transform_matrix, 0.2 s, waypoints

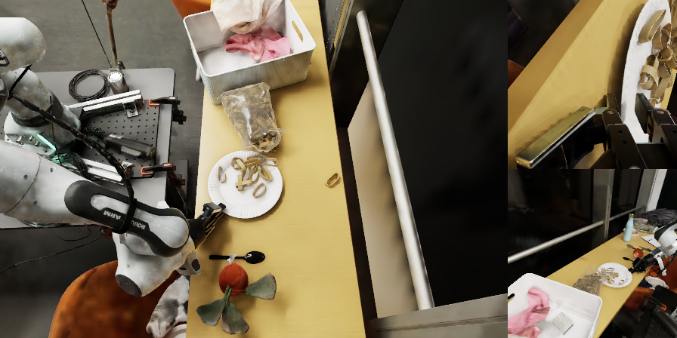R 515 -248 23, 48 70 -53, 32 43 85, 24. Camera 618 -590 956, 0 46 -89, 100 0 0
matrix: -0.817 0.319 0.480 0.515 0.576 0.429 0.696 -0.248 0.016 0.845 -0.534 0.023; gripper: 0.024

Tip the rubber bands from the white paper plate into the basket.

matrix: -0.816 0.308 0.490 0.527 0.579 0.442 0.685 -0.241 -0.005 0.842 -0.539 0.020
